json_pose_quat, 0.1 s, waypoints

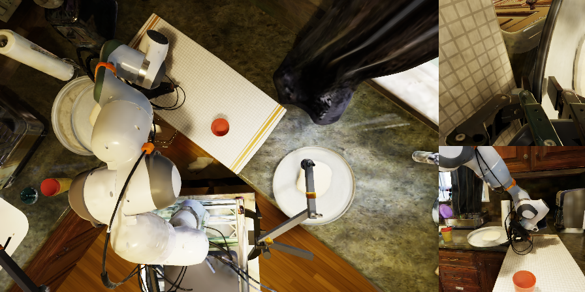R 521 249 41, -41 54 -73, -44 58 68, 22. Camera 331 -191 900, 0 7 -100, 6 -100 -7
{"arm": {"position": [0.521, 0.249, 0.041], "rotation": [0.118, 0.297, -0.882, -0.346], "gripper": 0.022}}

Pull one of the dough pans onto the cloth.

{"arm": {"position": [0.514, 0.248, 0.043], "rotation": [0.108, 0.292, -0.891, -0.332], "gripper": 0.000}}
